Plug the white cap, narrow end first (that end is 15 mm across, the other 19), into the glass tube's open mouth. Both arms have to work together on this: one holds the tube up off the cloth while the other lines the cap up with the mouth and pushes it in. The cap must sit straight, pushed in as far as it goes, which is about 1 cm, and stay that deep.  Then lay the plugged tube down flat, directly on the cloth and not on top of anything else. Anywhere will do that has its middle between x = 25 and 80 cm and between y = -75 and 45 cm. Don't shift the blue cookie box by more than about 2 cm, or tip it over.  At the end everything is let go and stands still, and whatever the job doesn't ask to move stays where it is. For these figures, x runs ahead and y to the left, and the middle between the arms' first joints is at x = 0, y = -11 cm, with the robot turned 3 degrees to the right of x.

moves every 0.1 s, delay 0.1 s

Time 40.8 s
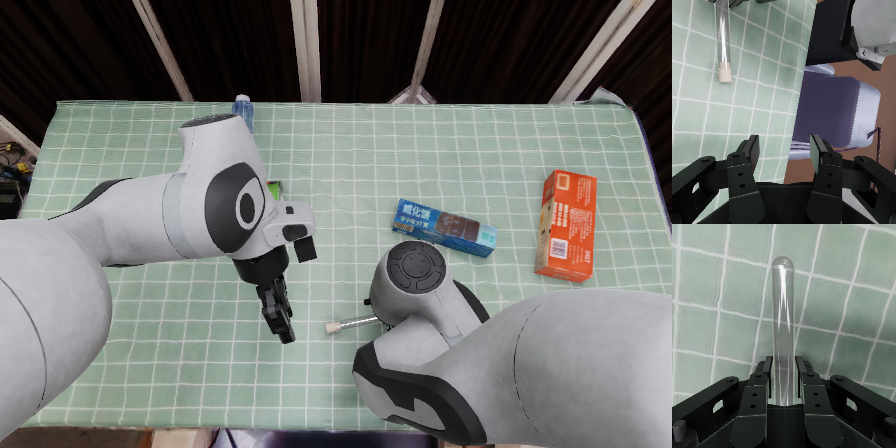C568 R521710287500600500520500402019e550554231 L479675277521579442516438423047e438549225

hold
hold
hold
hold
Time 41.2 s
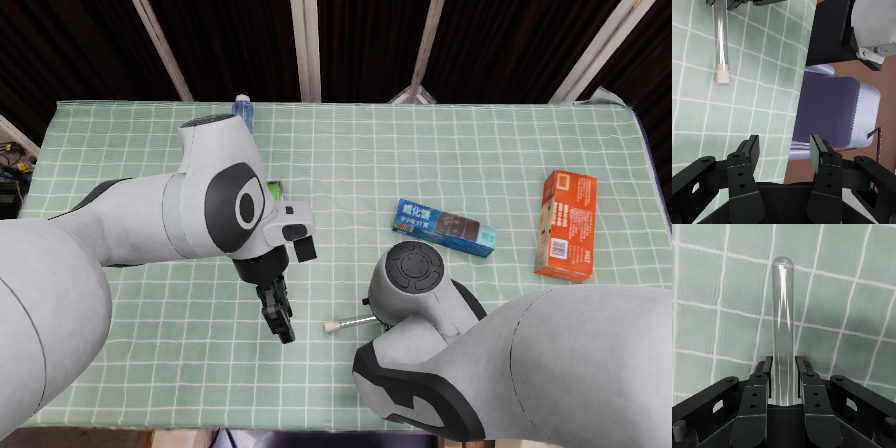C568 R521710287500600500520500402019e549554232 L479675277521578442516438423047e438549225

hold
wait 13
R500498499500500500528
R500498499500500500528
R500497499500500500528
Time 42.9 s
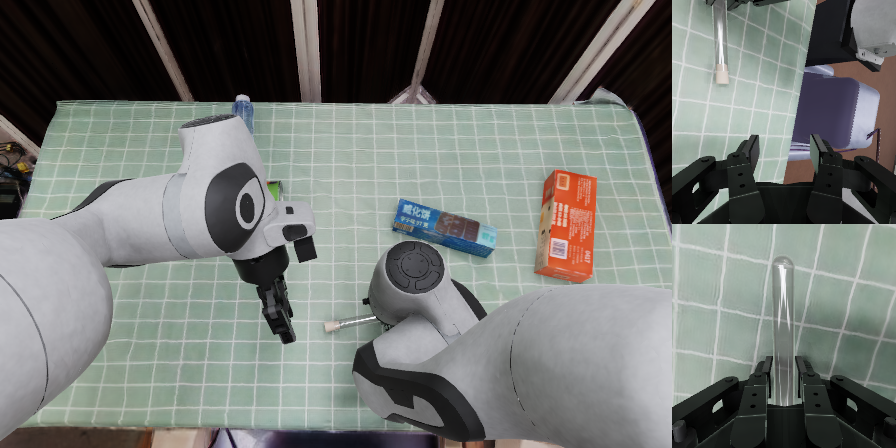C568 R521710287500600500520500402024e549554232 L479675277522578442517438423047e438549225

R501496499500500500519
R501487499500500500510
R502479499
R503465499
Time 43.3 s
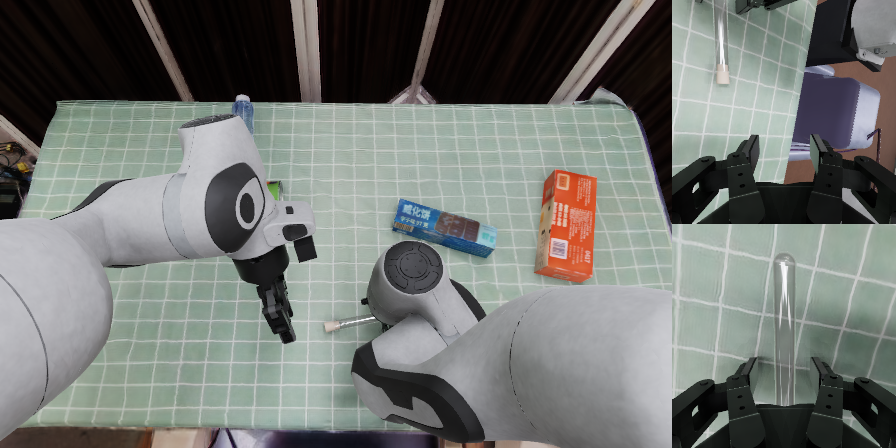C568 R521709288500600500520500402047e549554230 L479675277522578442517438423047e438549225

R506455497
R507447495
R508443493
R508458491
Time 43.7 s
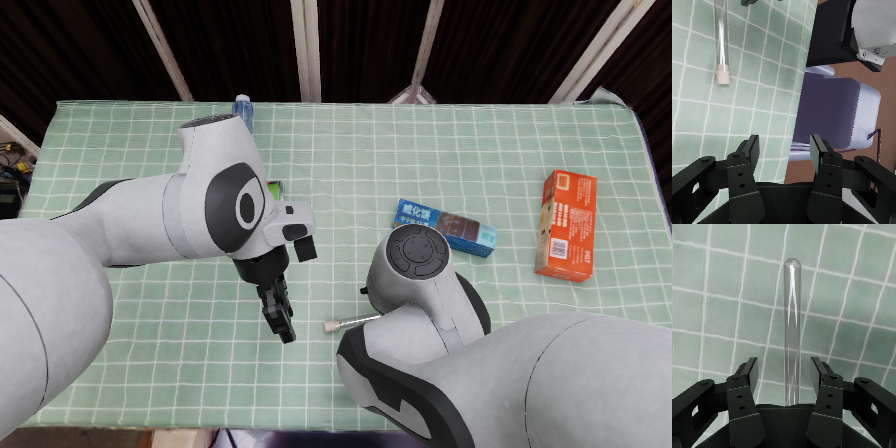C568 R520699289499600500520501402047e549550221 L479675277522578442517438423047e438549225

R508473490
R508488489
R506497489
R505501491
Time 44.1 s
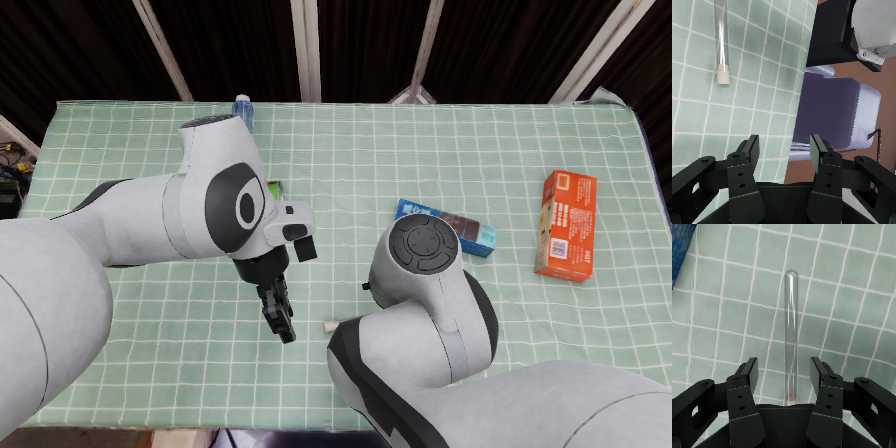C568 R521690289501600502520502402047e547546210 L479675277522578442517438423047e438549225

R503500492
R503499495
R502498497
R501498499
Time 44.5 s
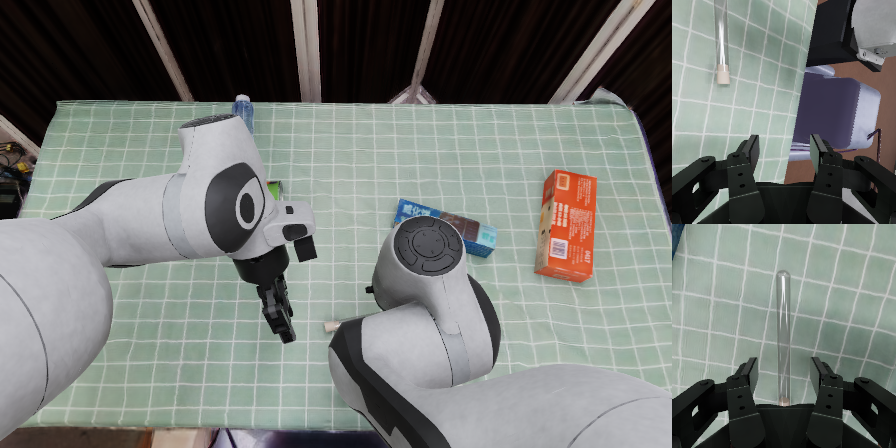C568 R522690287500600500520500402047e547546209 L479675277522578442517438423047e438549225

hold
hold
hold
hold
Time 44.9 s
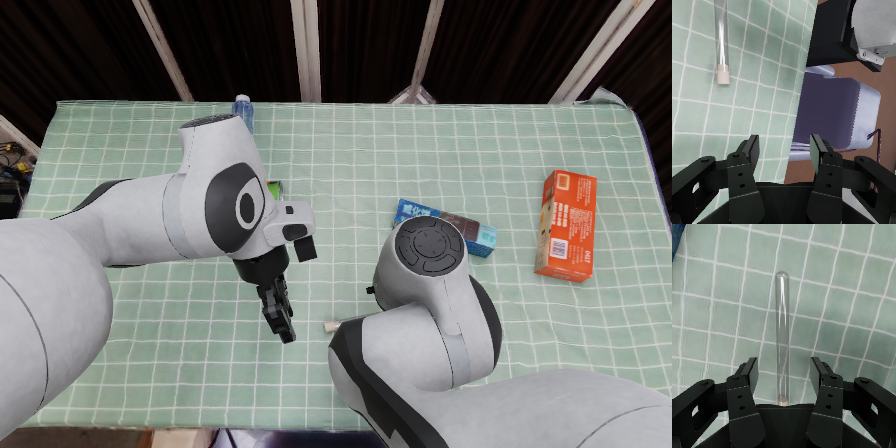C568 R522690287500600500520500402047e547546209 L479675277522578442517438423047e438549225

hold
hold
hold
hold
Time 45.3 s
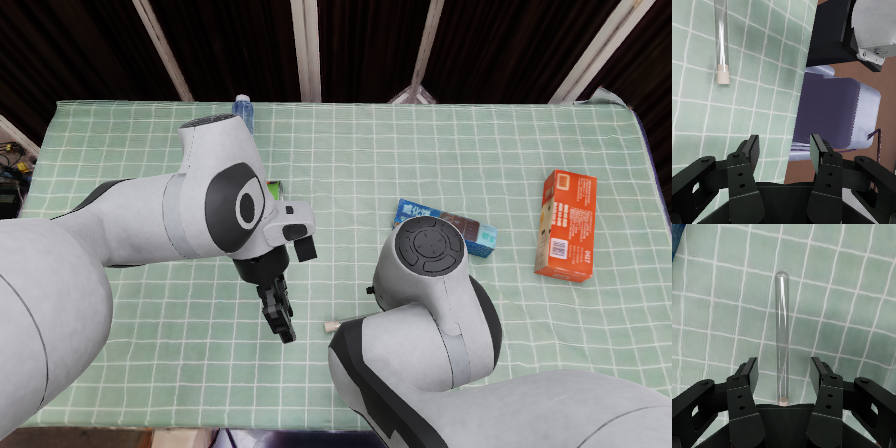C568 R522690287500600500520500402047e547546208 L479675277522578442517438423047e438549225

hold
hold
hold
hold
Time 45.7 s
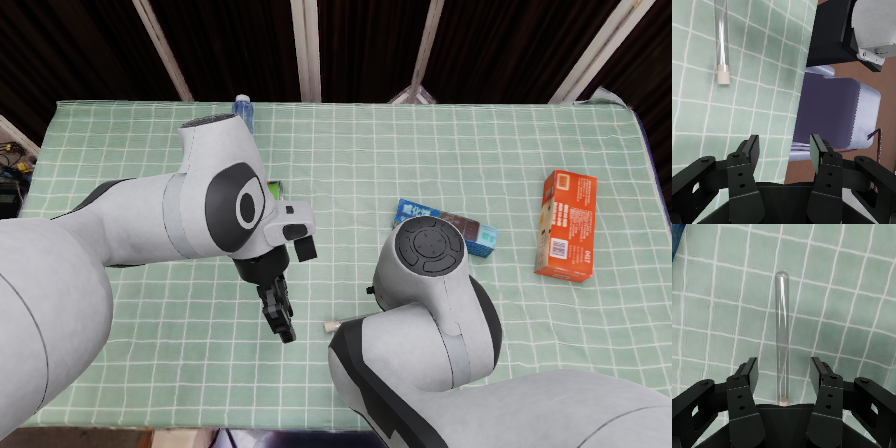C568 R522690287500600500520500402047e547546208 L479675277522578442517438423047e438549225

hold
hold
hold
hold
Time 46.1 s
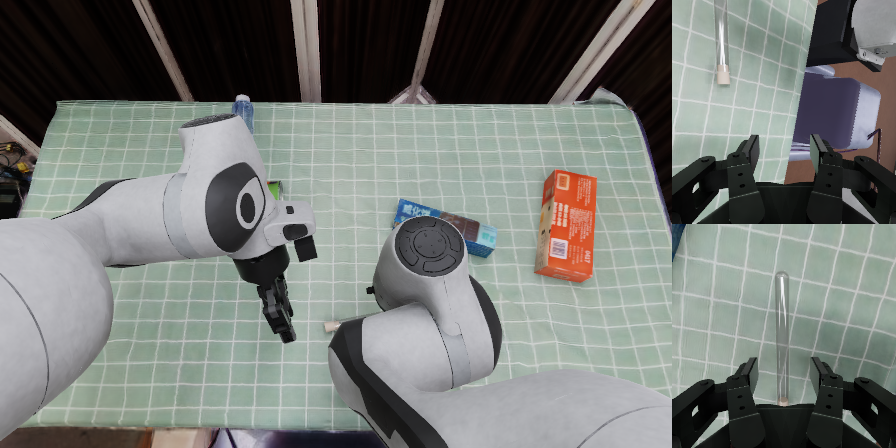C568 R522690287500600500520500402047e547546208 L480675277522578442517438423047e438549225

done
